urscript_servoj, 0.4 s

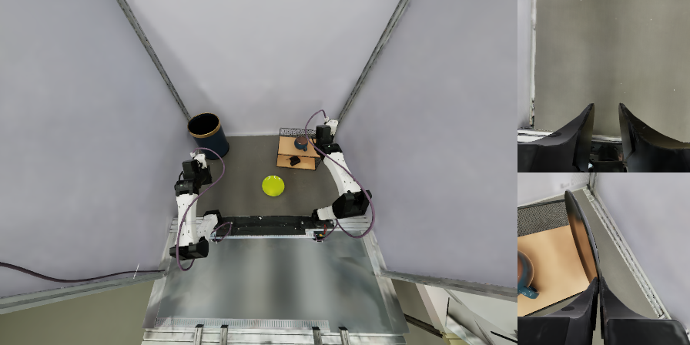R joints 7 80 78 -31 39 9, 391 -358 298, 72 -54 -44, -50 -84 21, 3. L joints 6 47 61 -60 1 1, 209 330 247, 70 7 -71, 9 -100 -1, 32. Camera -171 8 962, 49 4 -87, 0 -100 -4
servoj([0.1295, 1.3946, 1.3665, -0.5485, 0.6874, 0.1581]) # right
rq_move(245) # right
servoj([0.1080, 0.8152, 1.0720, -1.0431, 0.0141, 0.0251]) # left
rq_move(162) # left

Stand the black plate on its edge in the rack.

servoj([0.0980, 1.3933, 1.3011, -0.4745, 0.6179, 0.1342]) # right
rq_move(255) # right
rq_move(164) # left
